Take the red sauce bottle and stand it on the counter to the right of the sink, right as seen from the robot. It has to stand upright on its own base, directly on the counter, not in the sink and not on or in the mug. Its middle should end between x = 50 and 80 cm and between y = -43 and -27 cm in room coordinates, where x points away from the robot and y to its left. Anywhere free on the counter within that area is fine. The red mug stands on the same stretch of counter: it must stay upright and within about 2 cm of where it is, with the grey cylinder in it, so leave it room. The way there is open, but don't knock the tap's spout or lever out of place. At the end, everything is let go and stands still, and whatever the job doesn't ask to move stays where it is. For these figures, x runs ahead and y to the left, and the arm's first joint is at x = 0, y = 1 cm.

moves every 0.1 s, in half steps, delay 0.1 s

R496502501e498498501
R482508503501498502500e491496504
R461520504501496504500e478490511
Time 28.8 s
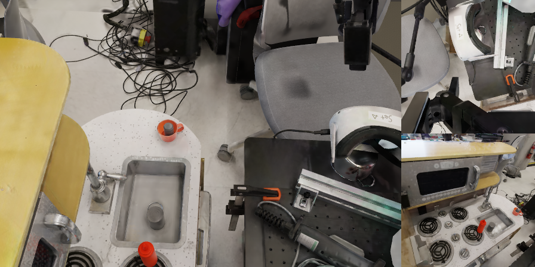C558 R558606353533595498467510406088e638529292

R436532504503494508500e463484517
R411548503503490510500e448478523
R389562497504488512500e431474528
R371574493502488513500e416472534
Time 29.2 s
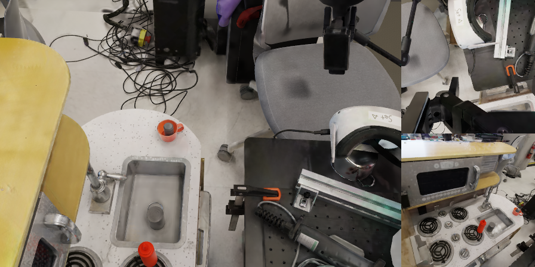C558 R550610355528596502471511405088e634527294

R356588486502488516500e401472538
R347598481500488517500e388474540
R339610474501488519500e376478541
R338620465500488520500e368484540
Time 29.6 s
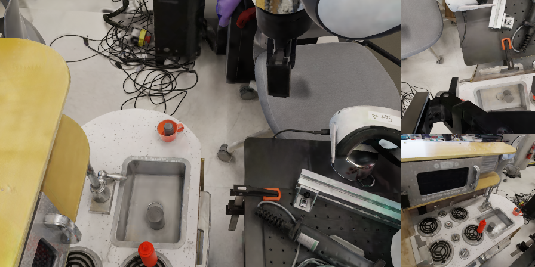C558 R529622353519598506478511403088e622524299

R338628455498488521500e360492538
R343636444497488522500e354500535
R350642437498490524500e352510532
R360644431496490525500e351520527
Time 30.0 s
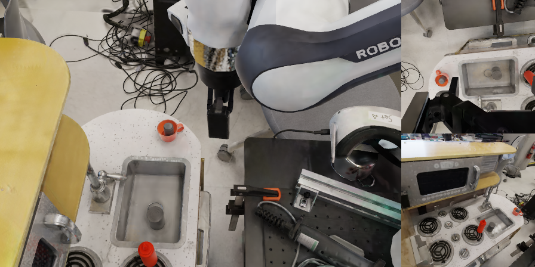C558 R506641347507599508485509402088e603522304

R374646423496492525500e352530522
R389644420495492524500e354538518
R403642418495494524500e359546511
R417636417495496524500e365554505
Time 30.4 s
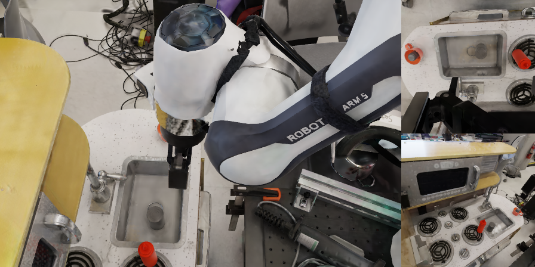C558 R487662335493599507490506401088e582526307

R431630419494496522500e374558501
R444620424494498522500e384562498
R456610430495500521500e395564495
R467598438496500518500e407562491
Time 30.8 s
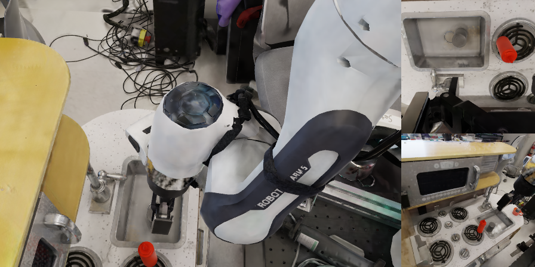C558 R478681323481598504494503400088e564534307

R476586443497500517500e419560490
R482572451496500515500e433554490
R486558461497502512500e446546490
R489544471497502510500e460538492
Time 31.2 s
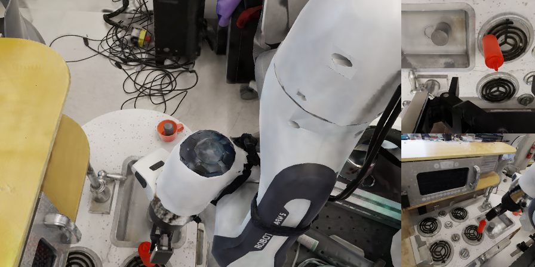C558 R475695313472596502495500400088e552542306

R490528483499502508500e472526493
R488514491e482516493
R489504495
R489500498
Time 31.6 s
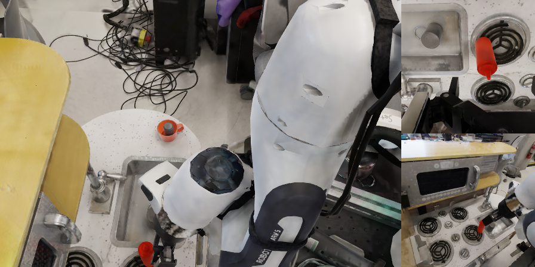C558 R475698311470595501495500400088e548546306

R488498501
R490498503
R492498503
R496500501
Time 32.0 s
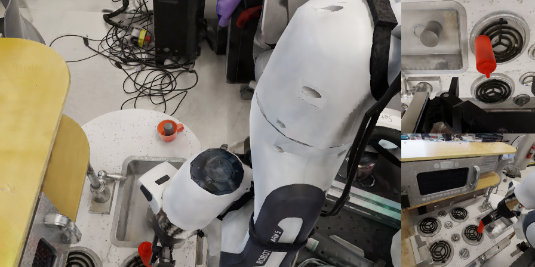C558 R474698311469595501494500400088e548546305

hold
hold
hold
hold
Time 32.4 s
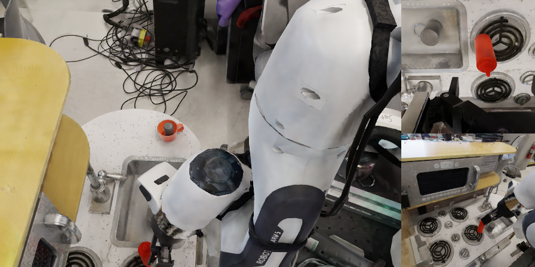C558 R474698311469595502494500400088e548547305

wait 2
R494524502
R488550501
R482574503
R478584504
R478580504
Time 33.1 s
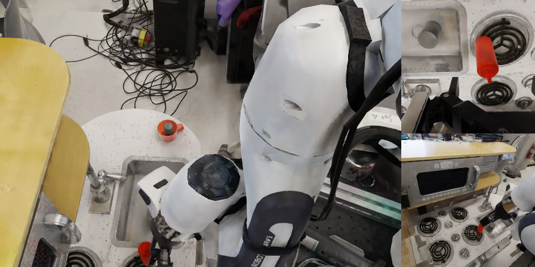C558 R473703311469595502494500400088e544551305

R477568502500502500493
R477556502500502500493
R480542503500502500495
R481534501
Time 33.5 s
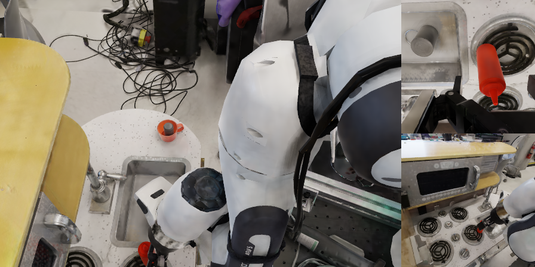C558 R471713311470595502494500400080e538559306

R487524502
R488520501
R491518502
R491518502
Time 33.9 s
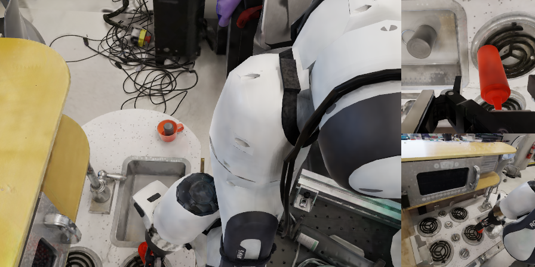C558 R469717311470595502494500400081e535563306

R491520502
R493518500
R494512499500500500474
R496506501500500500474
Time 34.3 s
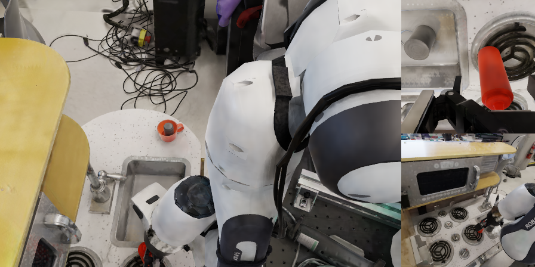C558 R469720312470595502494500400079e534565306

R497502500500500500477
R497500500500500500486
hold
hold
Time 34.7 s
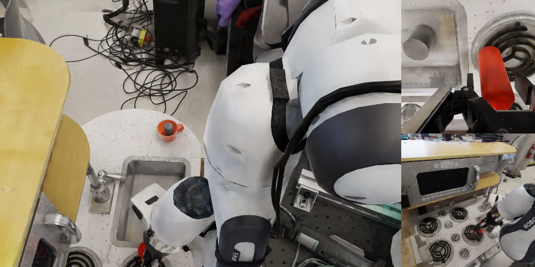C558 R468720312470595502494500400054e534566306

hold
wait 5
R500500500500500500460
R500500500500500500460
R500500500500500500460
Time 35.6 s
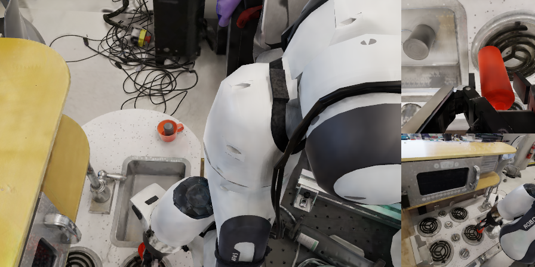C558 R468720312470595502494500400042e534566306

R500500500500500500460
R500500500500500500468
R502500499500500500469
R502500499500500500469
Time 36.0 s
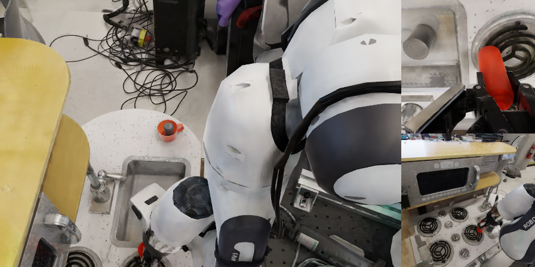C558 R468720312469595502494500400032e534566306

R502500499500500500469
hold
hold
hold
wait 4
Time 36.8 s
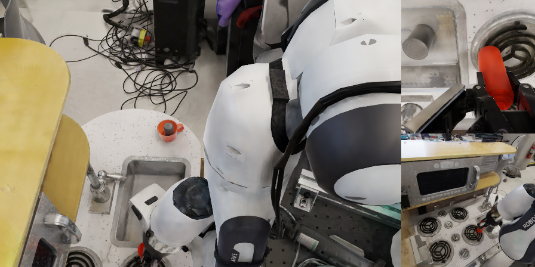C558 R468720311469595502494500400032e534566306

hold
R500476507
R499452513
R499424543500504500490
R500402572500506500490
R505410595500508497490
R512426605499508496490
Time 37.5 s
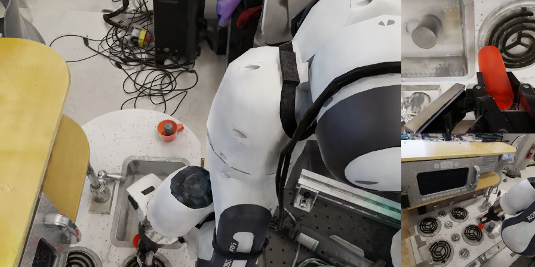C558 R465714317467595503492500400032e536562308

R514446601498508494490
R516466573496504495490
R514476569496506495490
R509484573498506497490
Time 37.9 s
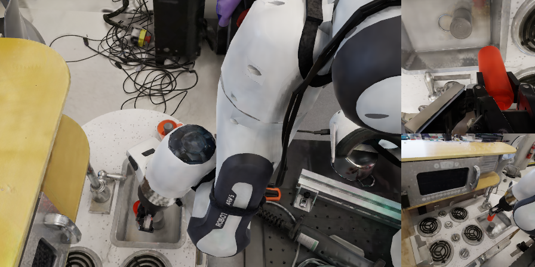C558 R466708332468595505486501401032e541557317

R503484585498508497490
R498484571498506497490
R495486578499506498490
R491488583499508498490
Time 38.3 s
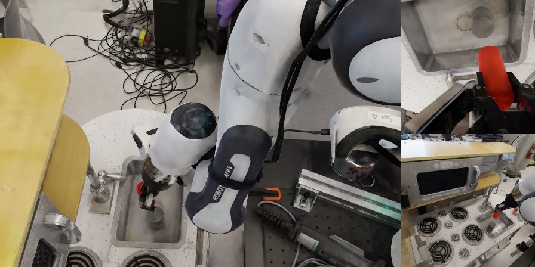C558 R467707343469595506481500402032e543557323

R490492591499508498490
R490496574499506496490
R486498579500506497490
R481500583499508498490
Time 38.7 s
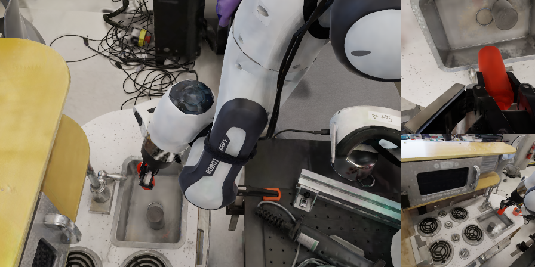C558 R466705355469595508476500403032e545557329

R479502593499510498490
R482504577499508498490
R479504583499508498490
R473504584499508498490
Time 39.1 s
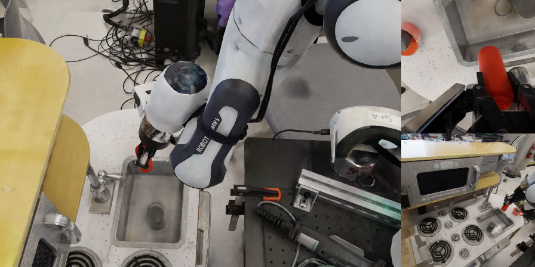C558 R464705367470595510469500405032e547560334

R467502594499508498490
R471502578499506498490
R465502580499506498490
R459504582500508497490
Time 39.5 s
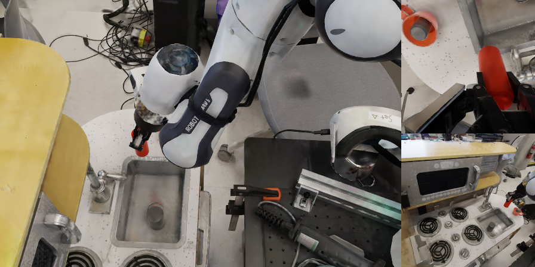C558 R461705377470595511465500406032e547563338

R452504590500508497490
R457504576500508497490
R456514579499508498490
R453522581499508498490
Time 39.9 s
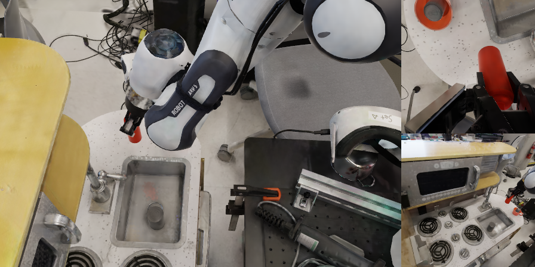C558 R455705387471595512462500407032e546568342

R447528591499510498490
R456526575499508498490
R460544567
R465558558
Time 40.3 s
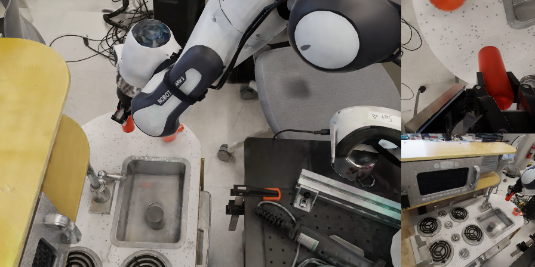C558 R450708397472595513459500409032e544575345

R470566554
R477566547
R481560539
R485550531
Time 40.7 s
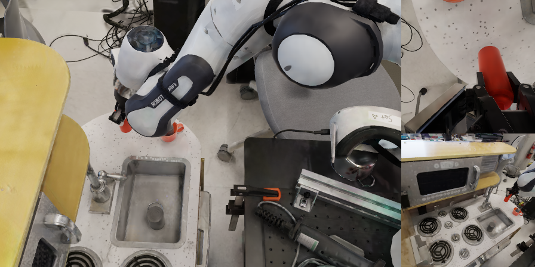C558 R447716401472595513458500409032e542585347

R487538527
R489526523
R491520521
R494516519
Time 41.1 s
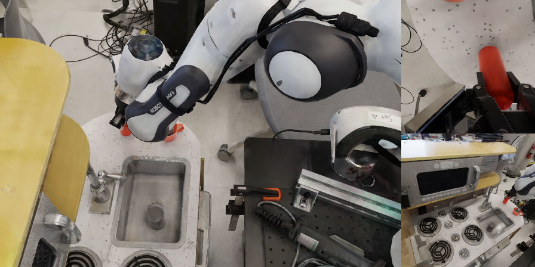C558 R446723403472595513458500409032e541592348

R497518520
R497518520
R499518518
R499514518
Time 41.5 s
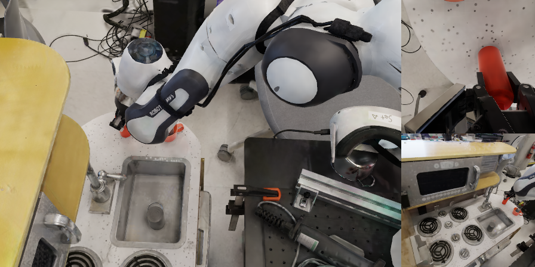C558 R445725403472595513458500409032e541595348

R499510516
R502510513
R504510512
R504510512
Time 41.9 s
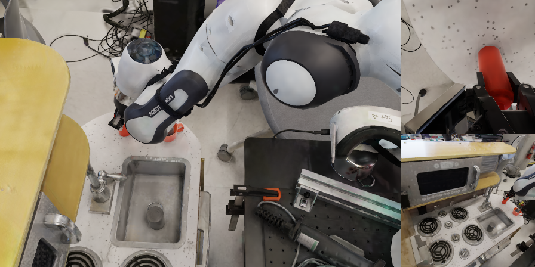C558 R444725404471595513458500409032e541596348

R505510511
R505510511
R507510510
R506510505
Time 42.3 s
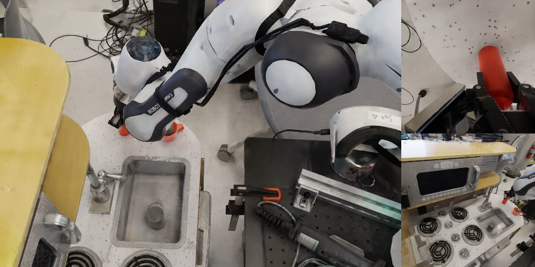C558 R444725405472595513458500409032e541597348

R507510502
R507510500
R506510498
R504506499499500498519
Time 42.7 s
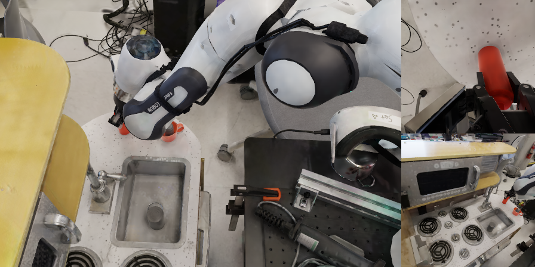C558 R444725406472595513458500409032e541597349

R500504500499500498519
R500504500500500500535
R497500500500500500527
R493490500501500502518
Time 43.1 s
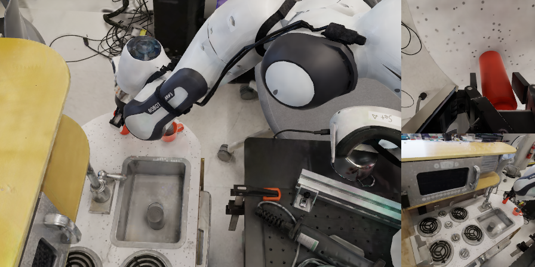C558 R445727406473596512458499409052e541598349

R491484502501500502510
R491482502
R491482502
R493484500
